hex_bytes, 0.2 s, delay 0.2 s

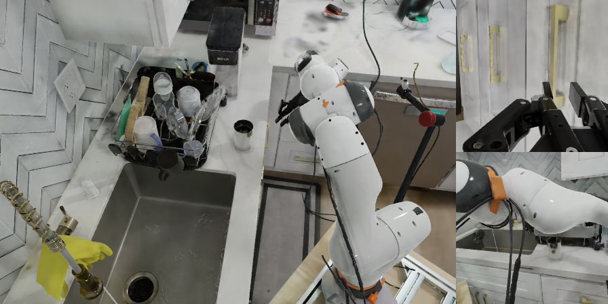R 225 1022 1034, -61 79 -11, -79 -60 11, 26. Camera 931, 0 76 65, 100 0 0

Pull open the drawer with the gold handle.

801805808800800800B4B
